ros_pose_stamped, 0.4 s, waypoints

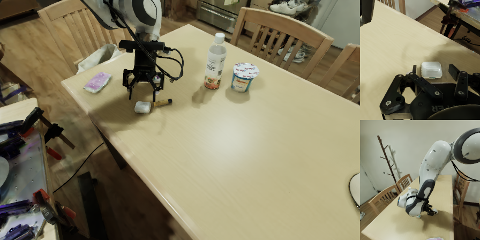R 482 52 39, -45 -62 -65, -82 57 2, 77. Camera 359 -421 516, 31 54 -78, 87 -50 0
pose: {position: {x: 0.4817, y: 0.0518, z: 0.0392}, orientation: {x: 0.422, y: -0.804, z: 0.187, w: 0.375}}
gripper: {position: 0.0769}

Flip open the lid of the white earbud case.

pose: {position: {x: 0.4779, y: 0.0479, z: 0.0257}, orientation: {x: 0.418, y: -0.812, z: 0.186, w: 0.362}}
gripper: {position: 0.0768}
